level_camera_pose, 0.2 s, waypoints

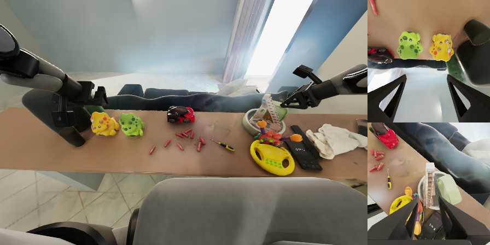R 425 292 391, -36 81 45, 76 -2 64, 43. L -327 263 342, -2 89 46, -100 -1 -3, 90. Base. Camera 491, 0 73 69, 100 0 0
R606573348464581545576498564043 L418566336498589546400499497090 B500500500

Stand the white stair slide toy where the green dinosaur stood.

R606574348464581546577498564044
